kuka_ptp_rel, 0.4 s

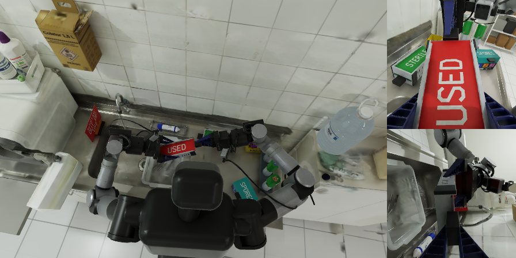R joints -54 -69 42 -100 -151 58 113, 349 -25 227, -17 96 -24, 18 27 95, 16. L joints -20 41 11 -115 110 83 127, 321 85 194, 7 -96 -26, -97 -13 23, 80. Camera -109 -14 1239, 47 1 -88, 5 -100 1

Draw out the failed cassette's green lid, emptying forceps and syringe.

R: PTP_REL {A1 0.82, A2 0.05, A3 -0.20, A4 -2.16, A5 0.69, A6 -1.85, A7 0.42}
R: GRIP(0.4)
L: PTP_REL {A1 -0.03, A2 -0.25, A3 0.20, A4 0.10, A5 -0.13, A6 0.34, A7 0.01}
L: GRIP(60.1)
